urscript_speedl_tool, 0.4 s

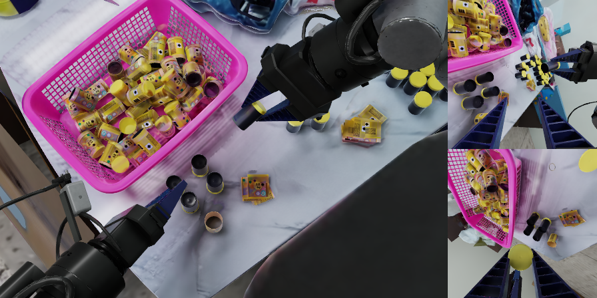R 47 705 312, -59 81 0, 70 51 -50, 30. L -76 725 190, 51 35 78, 53 -85 3, 47. Camera 899, 0 94 33, 100 0 0

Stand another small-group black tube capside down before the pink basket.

speedl(in_tool([-0.205, -0.010, 0.035, 0.37, -0.60, 0.59]), a=5) # right
rq_move(208) # right
speedl(in_tool([0.028, 0.070, -0.031, -0.70, 0.20, -0.47]), a=5) # left
rq_move(137) # left
